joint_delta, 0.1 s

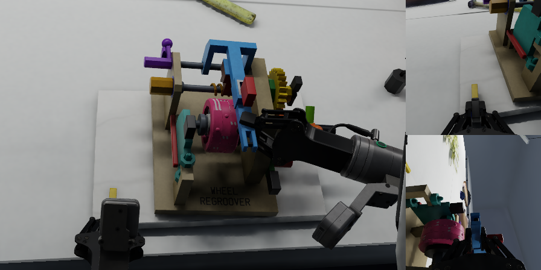R joints 55 58 -95 -102 -31 -14 -28, 407 -17 179, 39 92 -2, 7 -1 100, 12. L joints -32 54 102 -120 -47 -20 72, 353 150 32, 93 -9 -36, -10 -99 -1, 12. Camera 2 203 750, 55 -23 -81, -12 -97 19

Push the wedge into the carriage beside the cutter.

R500500500500500500500488 L490526507493521491458488
